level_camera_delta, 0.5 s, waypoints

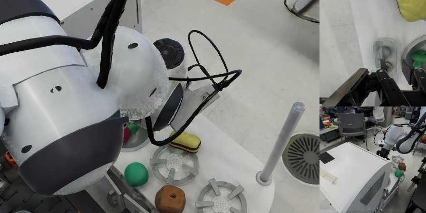R 23 896 594, 3 95 31, -76 22 -61, 30. Camera 1017, 0 84 54, 100 0 0

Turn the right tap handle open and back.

R502501515504491497501
